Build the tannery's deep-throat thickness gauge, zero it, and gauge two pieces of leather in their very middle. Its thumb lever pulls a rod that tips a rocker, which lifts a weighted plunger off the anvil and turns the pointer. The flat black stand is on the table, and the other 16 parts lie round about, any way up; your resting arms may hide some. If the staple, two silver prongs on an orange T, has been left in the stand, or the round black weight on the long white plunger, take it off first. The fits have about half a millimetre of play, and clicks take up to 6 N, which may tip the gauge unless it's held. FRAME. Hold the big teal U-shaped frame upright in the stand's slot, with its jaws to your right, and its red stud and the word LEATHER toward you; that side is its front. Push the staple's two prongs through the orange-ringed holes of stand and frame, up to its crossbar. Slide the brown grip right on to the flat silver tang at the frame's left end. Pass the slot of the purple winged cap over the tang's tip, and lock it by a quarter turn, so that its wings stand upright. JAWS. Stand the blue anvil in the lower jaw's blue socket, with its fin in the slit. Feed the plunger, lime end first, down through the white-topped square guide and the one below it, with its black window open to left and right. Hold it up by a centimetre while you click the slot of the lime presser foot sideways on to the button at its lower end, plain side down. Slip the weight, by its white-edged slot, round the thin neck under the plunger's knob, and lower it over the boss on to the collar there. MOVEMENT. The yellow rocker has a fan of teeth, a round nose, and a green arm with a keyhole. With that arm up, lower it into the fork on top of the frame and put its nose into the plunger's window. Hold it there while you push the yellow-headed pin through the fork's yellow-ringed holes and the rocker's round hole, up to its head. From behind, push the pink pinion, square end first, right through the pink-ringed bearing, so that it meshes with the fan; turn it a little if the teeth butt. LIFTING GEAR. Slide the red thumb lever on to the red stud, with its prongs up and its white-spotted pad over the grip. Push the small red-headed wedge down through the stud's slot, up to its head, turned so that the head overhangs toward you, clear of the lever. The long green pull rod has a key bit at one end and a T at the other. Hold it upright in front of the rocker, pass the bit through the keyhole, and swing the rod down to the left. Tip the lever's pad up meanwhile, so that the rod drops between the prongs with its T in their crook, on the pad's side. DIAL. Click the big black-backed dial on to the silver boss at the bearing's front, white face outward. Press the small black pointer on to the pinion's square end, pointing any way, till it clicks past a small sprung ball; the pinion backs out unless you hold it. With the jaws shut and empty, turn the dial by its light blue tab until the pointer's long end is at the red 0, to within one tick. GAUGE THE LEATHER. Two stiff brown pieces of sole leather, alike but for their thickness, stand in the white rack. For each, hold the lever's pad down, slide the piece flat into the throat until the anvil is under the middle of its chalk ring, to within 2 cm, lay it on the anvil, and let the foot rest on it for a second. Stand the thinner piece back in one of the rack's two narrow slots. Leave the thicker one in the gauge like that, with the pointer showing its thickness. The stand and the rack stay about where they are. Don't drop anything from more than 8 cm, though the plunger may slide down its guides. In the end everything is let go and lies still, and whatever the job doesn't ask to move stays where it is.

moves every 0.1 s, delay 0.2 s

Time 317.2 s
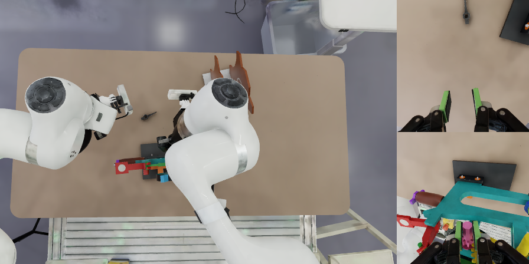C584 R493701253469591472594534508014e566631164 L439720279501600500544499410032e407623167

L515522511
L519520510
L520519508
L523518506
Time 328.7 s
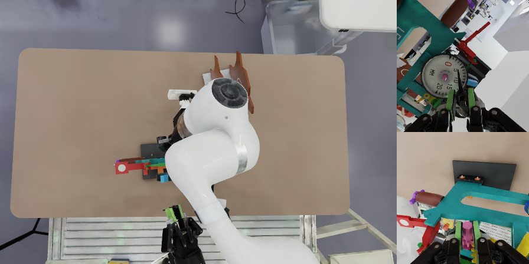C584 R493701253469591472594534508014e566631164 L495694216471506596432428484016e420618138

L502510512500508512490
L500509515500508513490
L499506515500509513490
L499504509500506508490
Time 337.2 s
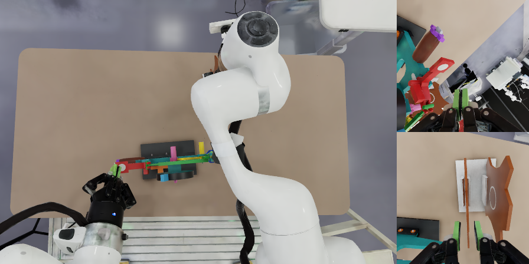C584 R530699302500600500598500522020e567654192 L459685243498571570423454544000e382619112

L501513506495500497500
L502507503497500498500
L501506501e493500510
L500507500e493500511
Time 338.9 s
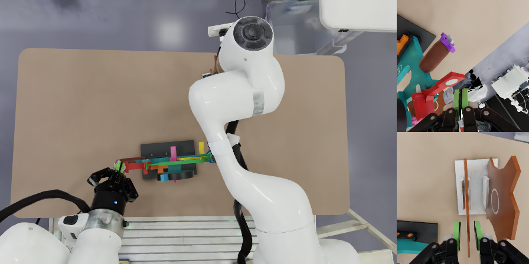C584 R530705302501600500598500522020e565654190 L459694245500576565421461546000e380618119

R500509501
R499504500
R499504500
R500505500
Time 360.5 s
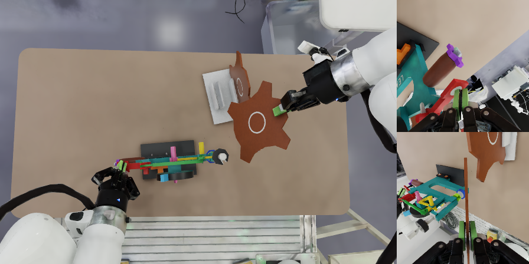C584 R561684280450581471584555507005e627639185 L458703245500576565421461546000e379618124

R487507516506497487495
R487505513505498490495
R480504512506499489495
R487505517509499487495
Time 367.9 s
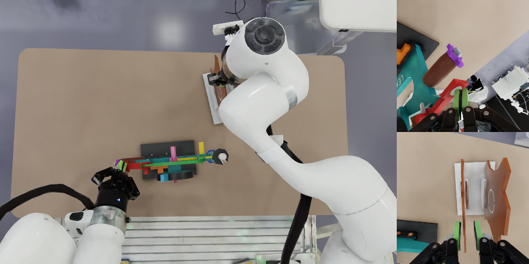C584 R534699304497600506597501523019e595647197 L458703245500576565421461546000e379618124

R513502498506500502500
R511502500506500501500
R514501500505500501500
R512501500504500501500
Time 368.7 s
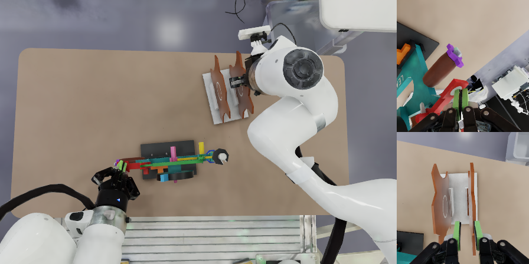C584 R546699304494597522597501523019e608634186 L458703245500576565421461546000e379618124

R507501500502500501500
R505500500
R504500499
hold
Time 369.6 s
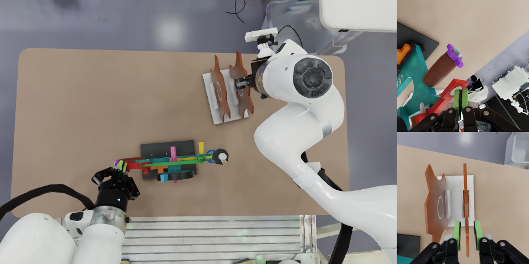C584 R548699305493597525597501523019e610632183 L458703245500576565421461546000e379618124

hold
hold
R499509502
R498516504
R498515505
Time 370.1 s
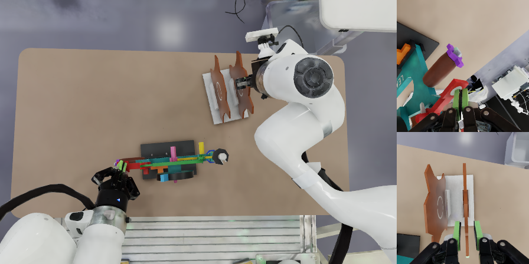C584 R549700305493597525597501523019e610632183 L458703245500576565421461546000e379618124

R499511505501501499500
R499508503
R498509503
R499509504
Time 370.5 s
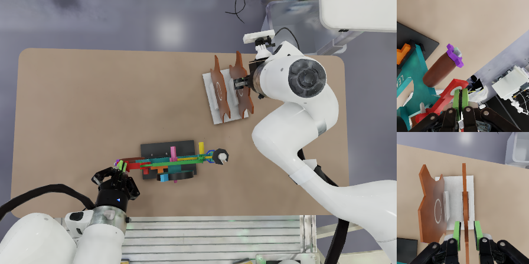C584 R548705306494597525597500522019e610634185 L458703245500576565421461546000e379618124

R501505504
R499504503
R499505503
R499508503
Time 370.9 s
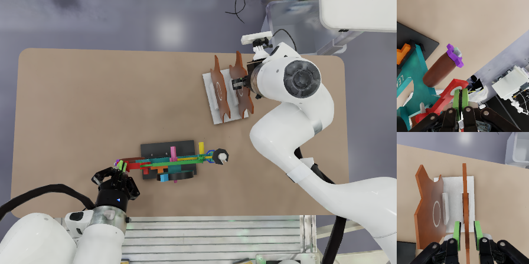C584 R548708306494597525597500522019e610635186 L458703245500576565421461546000e379618124

R499506503
R499503502
hold
R500500501501500500481
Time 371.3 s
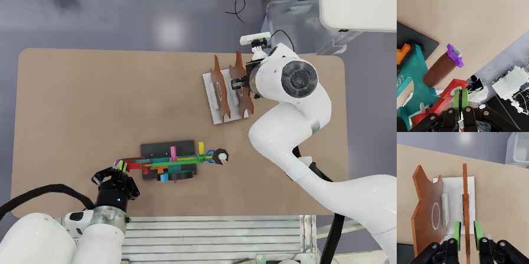C584 R548710307494597525597500522019e610635187 L458703245500576565421461546000e379618124

R500500501501500500481
R500500501500500500485
R500500500500500500492
R500500500500500500493
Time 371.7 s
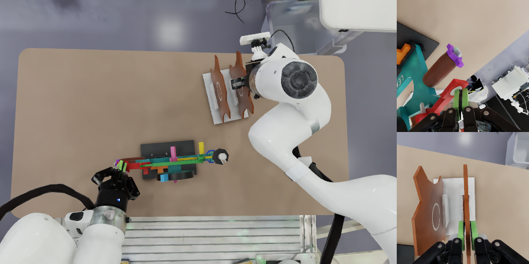C584 R548710307494597525597500523007e610635187 L458703245500576565421461546000e379618124

R500500500500500500493
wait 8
R500491500
R500482500
R500469500
R500463498
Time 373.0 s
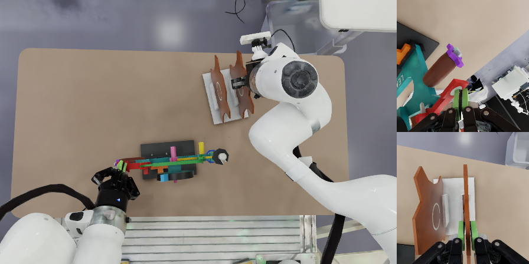C584 R548708307494596526597500522007e610635186 L458703245500576565421461546000e379618124

R501469497498499500493
R501478497496499500493
R502485496491499502493
R502484495488499503493
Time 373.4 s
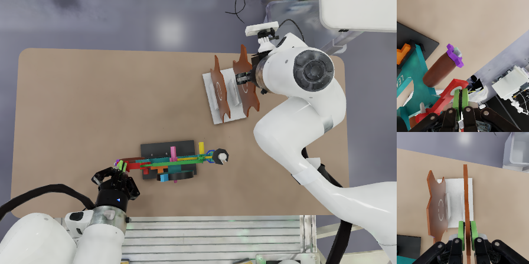C584 R549695307494597523597500523007e609635186 L458703245500576565421461546000e379618124

R507485490484498504493
R509488485483497505493
R512493481483497507493
R513496481484498508493
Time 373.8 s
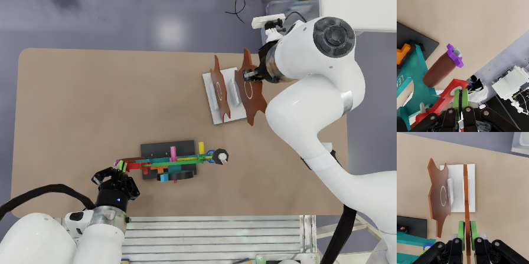C584 R552690302489599501597510524007e607641192 L458703245500576565421461546000e379618124

R513497479484498510493
R512497479484498511493
R513497479485498512493
R512497479486498513493
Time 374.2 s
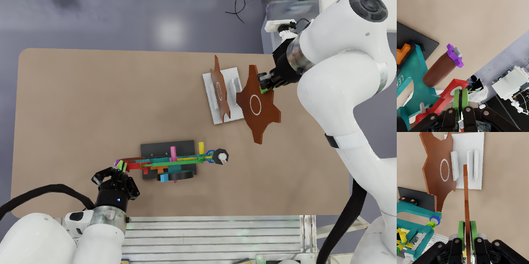C584 R557690294478596480594526522007e608647197 L458703245500576565421461546000e379618124

R511500480488499514493
R512504480488500515493
R510510481489500516493
R508514483490501517493
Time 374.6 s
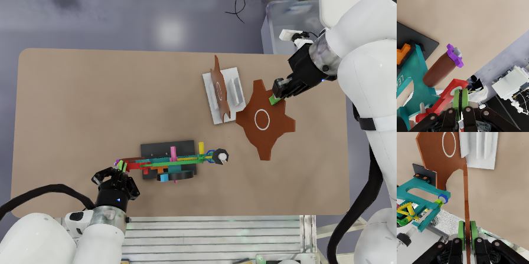C584 R565690285460582460586549514007e617653200 L458703245500576565421461546000e379618124

R504518487492502518493
R503519488494503518493
R503520490495504518493
R502520490496504518493e537513489
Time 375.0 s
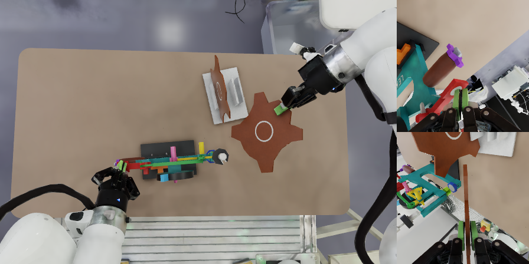C584 R568697280442566452573568506007e630656198 L458703245500576565421461546000e379618124

R501521492497505518493e537516489
R500522494498506518493
R500521494499507518493
R499519494500507518493
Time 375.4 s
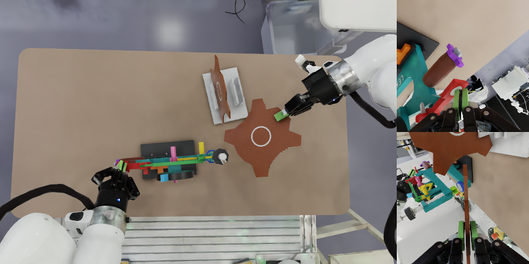C584 R570706277425546453553585497007e645661193 L458703245500576565421461546000e379618124

R500520494502508518493
R501521495503509517493
R501520495503510516493
R500519495504511515493
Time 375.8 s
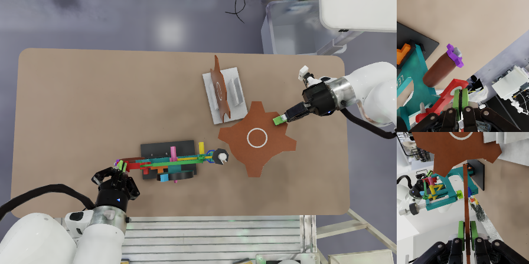C584 R572716275409522464526596494007e658670186 L458703245500576565421461546000e379618124

R499517495505510514493
R498515495504509512493
R498507498502505507493
R495506498502504504493
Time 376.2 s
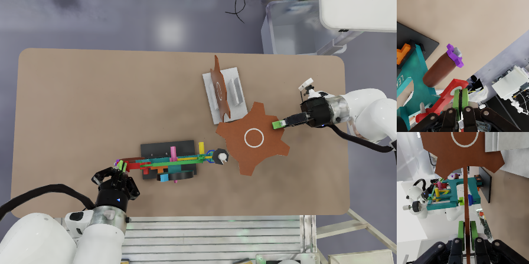C584 R572724273403505478505600498007e667677180 L458703245500576565421461546000e379618124

R494505497502504503493
R495506496501504503493
R496504496e505508495
R494501498e502505499
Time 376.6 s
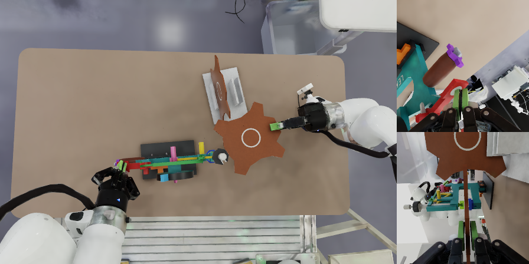C584 R571726271401500483500600501007e670681177 L458703245500576565421461546000e379618124

R490501497
R491502496
R494502497
R497501498
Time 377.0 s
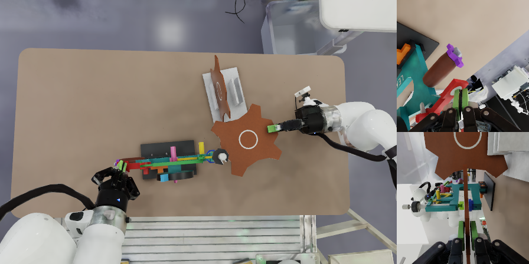C584 R568726270401500483500600501007e671682176 L458703245500576565421461546000e379618124

hold
hold
hold
hold
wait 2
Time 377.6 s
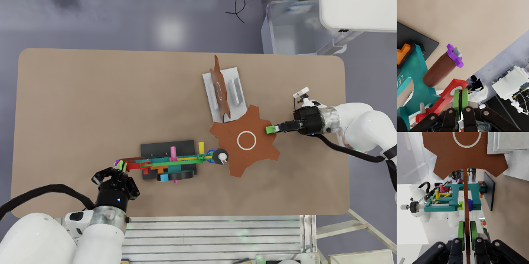C584 R567726270401500483500600501007e671682176 L458703245500576565421461546000e379618124

hold
hold
hold
R493500497
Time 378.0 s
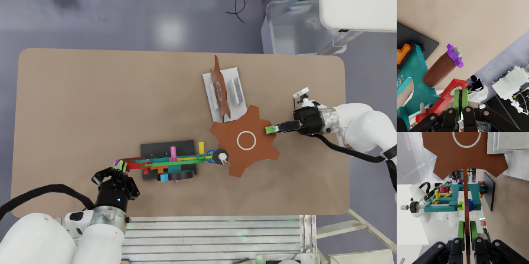C584 R568726270401500483500600501007e671682176 L458703245500576565421461546000e379618124

R486500493499500501493
R477500489
R473500488
R469499487
R468499486
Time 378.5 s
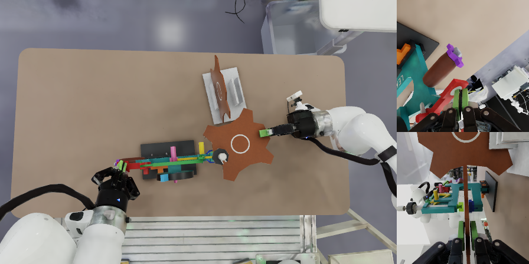C584 R559727266401499483499600500007e671682176 L458703245500576565421461546000e379618124

R479499491
R480499492e501506500
R479499491e501507501
R480499491
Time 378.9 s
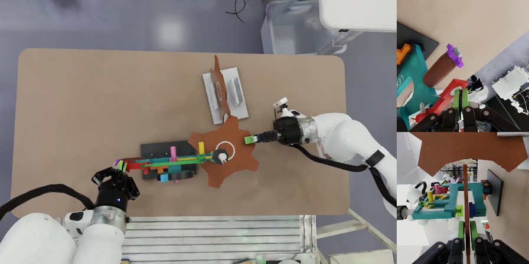C584 R549727261401499483499600500007e671682177 L458703245500576565421461546000e379618124

R486500494
R490499497
R489502495
R490504497
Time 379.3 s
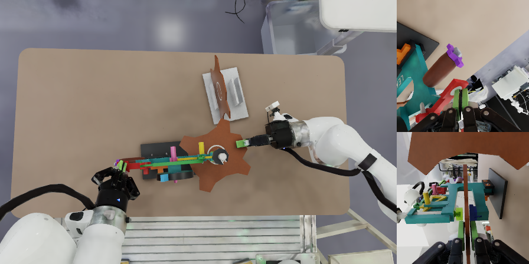C584 R543727258401499483499600500007e670683177 L458703245500576565421461546000e379618124

R497502500 L500495500
L500491500
L500492500
L501494500
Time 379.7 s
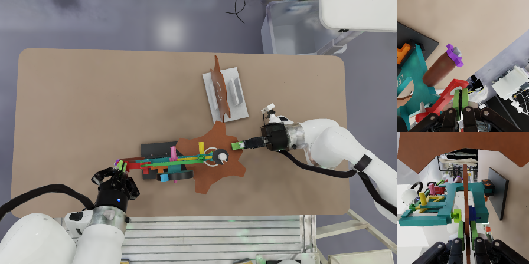C584 R540728257401499483499600500007e670684178 L458701245500576565421461546000e378618124

L501495500
L501493501
L501492500
L501492500
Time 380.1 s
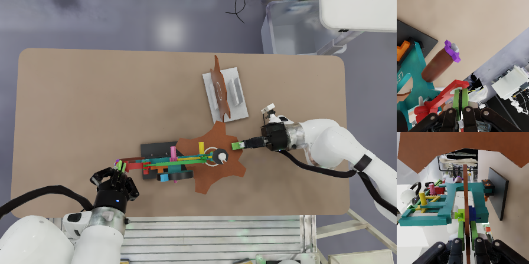C584 R540728257401499483499600500007e670684178 L458699245500576565421461546000e377618123

L501492500
R500500501500500500516 L500495501
R500500501500500500516 L500498501
R500500501500500500515
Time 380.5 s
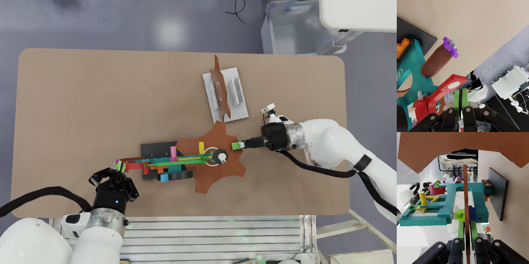C584 R540728257401499483499600500007e670684178 L458697245500576565421461546000e376618123

R499500499500500500507
hold
hold
hold
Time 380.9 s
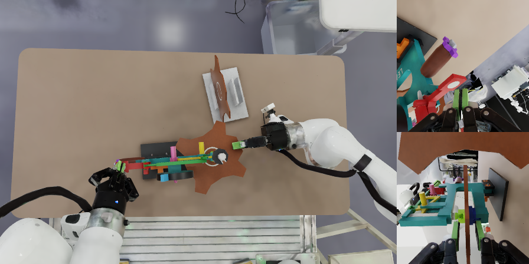C584 R540728257401499484499600500023e671684177 L458697245500576565421461546000e376619123

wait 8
R510500502 L500493500
R520500503 L500486500
R532500504 L500477500
R534501504 L499475499
R525501503 L500481499
R519497503 L500485499
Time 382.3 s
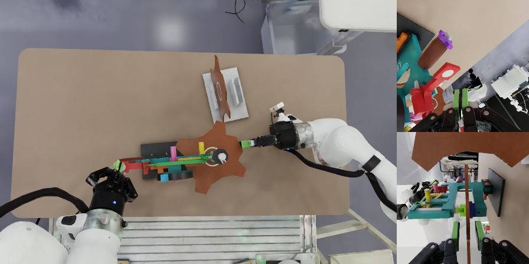C584 R549728259401498484498600500023e672684175 L459690245500576565421461546000e374619122

R515495502 L500488499e491503504
R517494503e504500493 L499487499e489503504
R515495501e504502494 L499489499
R510497501 L499493500
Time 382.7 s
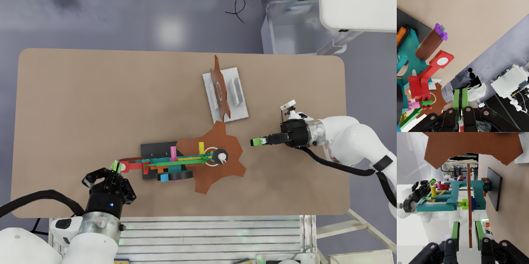C584 R558726260401499484499600500023e674683171 L459683245500577564421461546000e372620122

R508498501 L499494500
R506497501 L499494499
R507497501 L499493499e493502505
R508498500 L500494499e492503506
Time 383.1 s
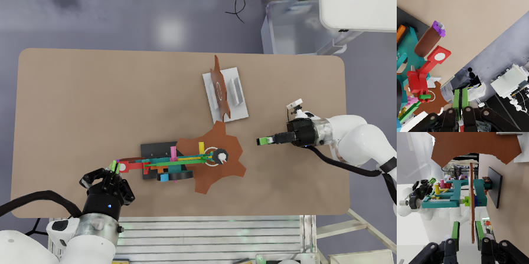C584 R561724261401498484498600500023e675683170 L458681245500576565421461546000e370621123

R508498501 L500494500
R506498500 L499496501
R502499500 L499498500
hold
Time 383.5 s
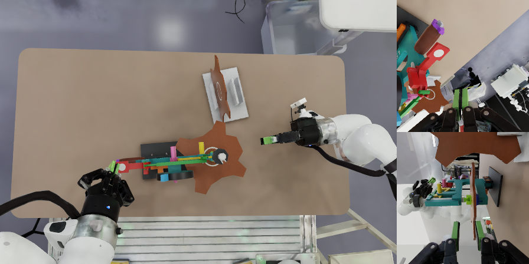C584 R564723261401498484498600500023e675682169 L459678245500577564421461547000e368621125

hold
hold
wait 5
R501501500500500500540 L500500500500500500540
R500501500500500500540 L500500500500500500540
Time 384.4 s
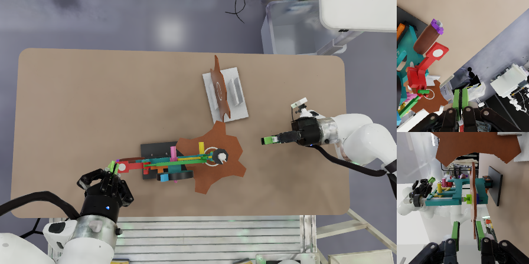C584 R564723261401499484499600500023e675682169 L458678245500576565421461546000e368621124

R500500500500500500540 L500500500500500500540
R500500500500500500540 L500500500500500500540
R500500500500500500537 L500500500500500500540
R500500500500500500528 L500500500500500500540
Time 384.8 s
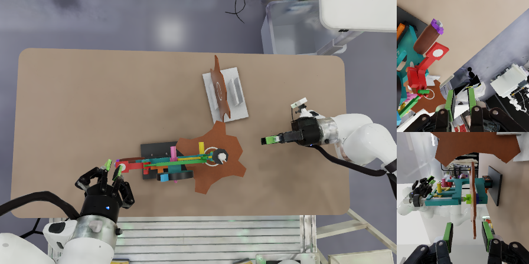C584 R564723261401499484499600500052e675682169 L458678245500576565421461546026e368621124

R500500500500500500520 L500500500500500500540
R500500500500500500511 L500500500500500500538
L500500500500500500530
L500500500500500500522
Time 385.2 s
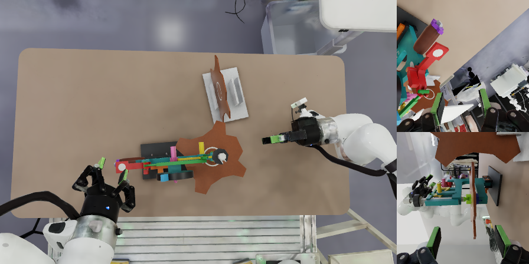C584 R564723261401499484499600500081e675682169 L458678245500576565421461546059e368621124

L500500500500500500514
L500500500500500500506
hold
hold
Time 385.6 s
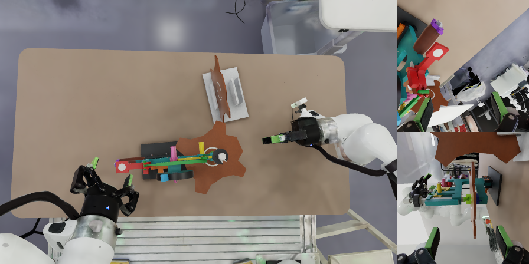C584 R564723261401499484499600500081e675682169 L458678245500576565421461546081e368621124

hold
hold
hold
hold
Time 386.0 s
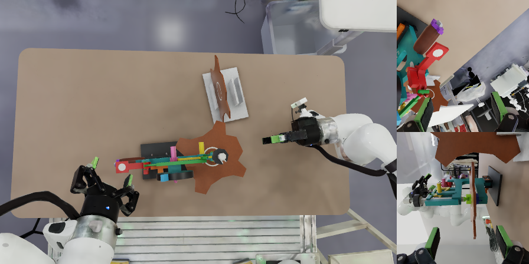C584 R564723261401499484499600500081e675682169 L458678245500576565421461546081e368621124

hold
hold
hold
hold
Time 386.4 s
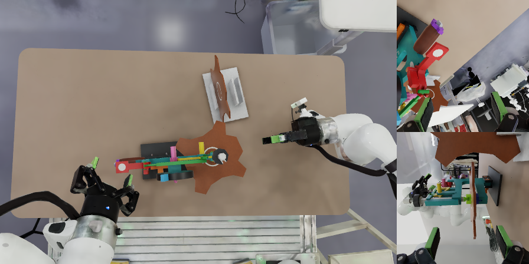C584 R564723261401499484499600500081e675682169 L458678245500576565421461546081e368621124

hold
hold
hold
hold
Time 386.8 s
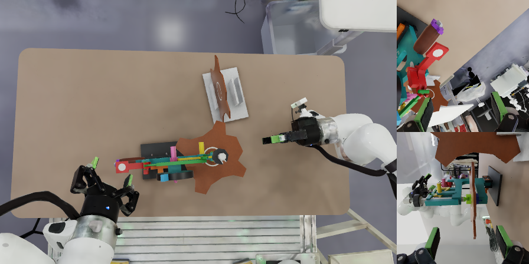C584 R564723261401499484499600500081e675682169 L458678245500576565421461546081e368621124

done
